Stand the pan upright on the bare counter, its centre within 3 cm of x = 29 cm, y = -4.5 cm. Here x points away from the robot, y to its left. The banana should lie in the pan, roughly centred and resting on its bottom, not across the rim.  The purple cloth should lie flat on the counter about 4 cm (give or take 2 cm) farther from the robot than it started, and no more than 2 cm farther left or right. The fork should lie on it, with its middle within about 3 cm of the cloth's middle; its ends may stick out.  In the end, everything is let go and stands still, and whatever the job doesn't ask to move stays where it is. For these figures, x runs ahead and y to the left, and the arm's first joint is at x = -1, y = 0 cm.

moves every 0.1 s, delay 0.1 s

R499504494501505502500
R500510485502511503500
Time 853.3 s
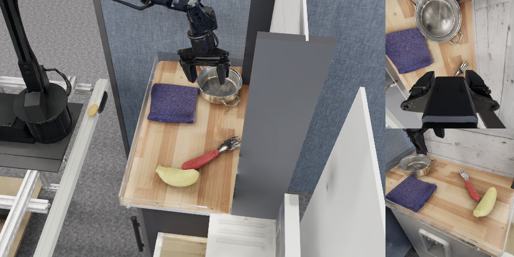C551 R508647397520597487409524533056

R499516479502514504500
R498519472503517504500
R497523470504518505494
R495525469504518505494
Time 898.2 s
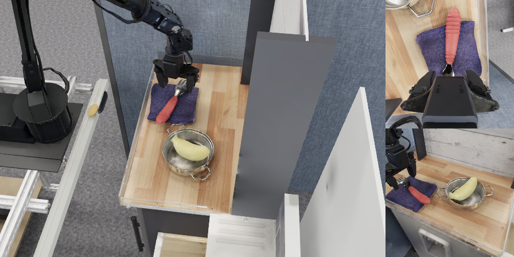C551 R491670414502600500594498467053

R500513498
R499510498
R505505497
R511502495
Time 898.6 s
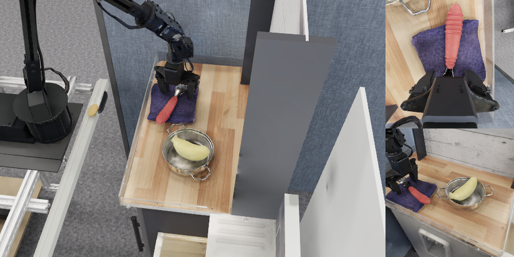C551 R491674414501600500594499467053

R516501495
R521500494
R521501494
R519501494
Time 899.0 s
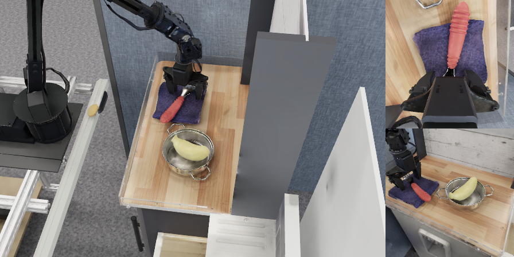C551 R498674413502600500593498464053

R516500494
R514500495500497501500
R509495495
R505488496
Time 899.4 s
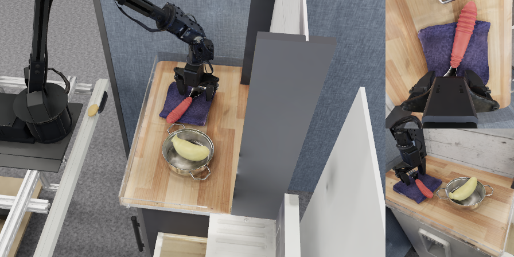C551 R502674413502600500593498463053

R502483496500497500500
R503480497500497499500
R504485497500497499500
R505491497501497498500
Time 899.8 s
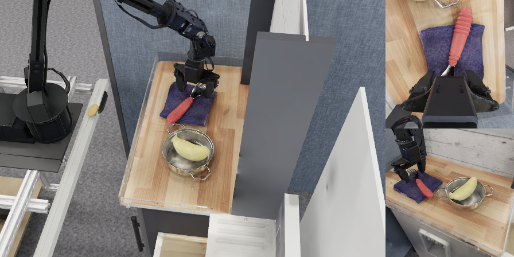C551 R502670413499600499593501463053

R503496497
R503497497500497499500
R503497496500497499500
R503497496
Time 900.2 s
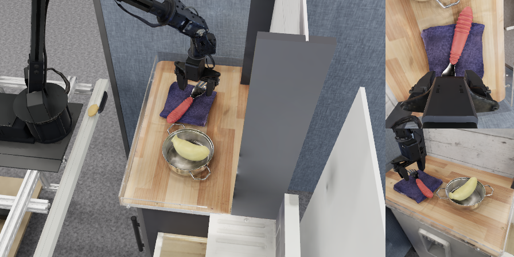C551 R502670413499600499593501464053

R502497497
R501498499
hold
hold
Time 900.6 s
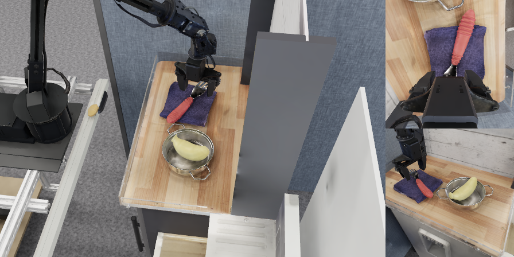C551 R502670412500600499594500465053

hold
R500492499
R501485500
R499476503
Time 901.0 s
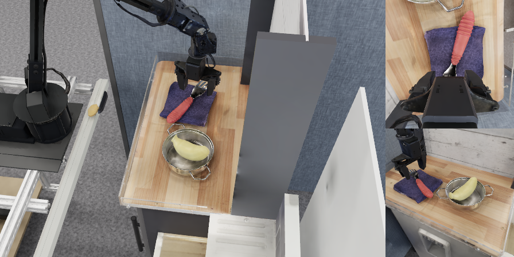C551 R502667412499600500594500465053

R497472505
R492475511
R488480517
R489488516
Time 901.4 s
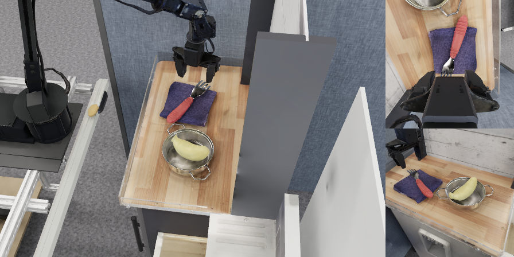C551 R500657413500600500594500467053

R490495514
R492498509500503501500
R492499508500503501500
R493500508500503501500
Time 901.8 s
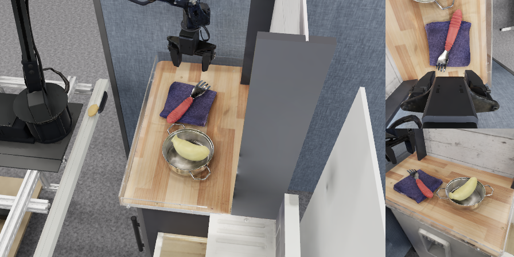C551 R499655416502600501595499469053

R494500506
R495501504499503501500
R495503503499504502500
R496502504500503501500
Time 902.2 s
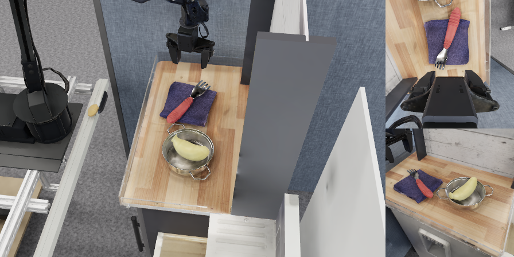C551 R499654417502600501595499469053

R496503503500503501500
R496502503499503501500
R497502502
R498502502
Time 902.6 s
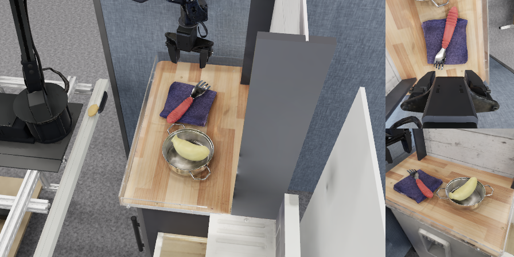C551 R498654418501600500594499467053

hold
hold
hold
hold
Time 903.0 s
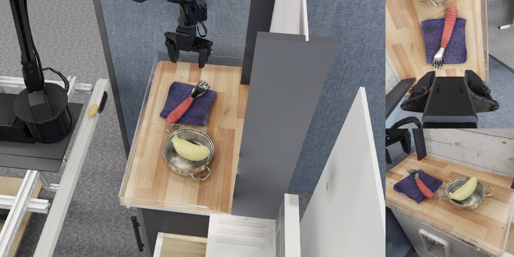C551 R498654418501600500594499466053

hold
hold
hold
hold
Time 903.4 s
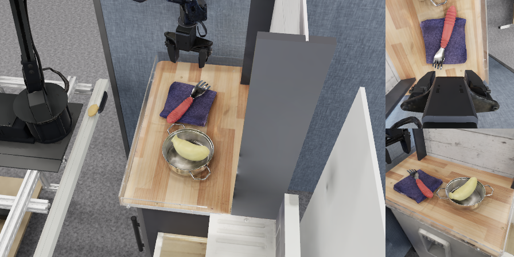C551 R498654418501600500594499466053

hold
hold
hold
hold
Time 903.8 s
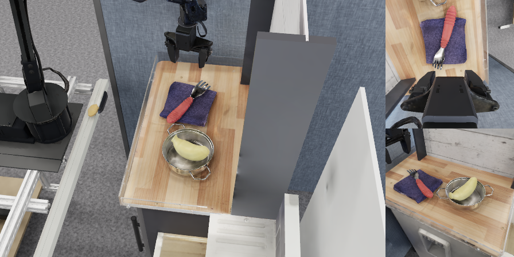C551 R498654418501600500594499466053

hold
hold
hold
hold
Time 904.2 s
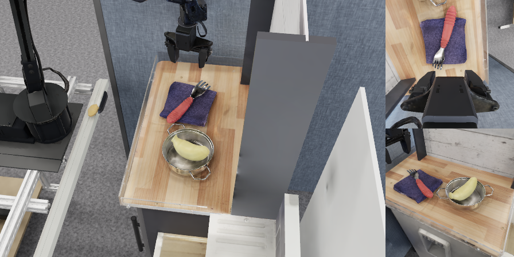C551 R498654418501600500594499466053

done
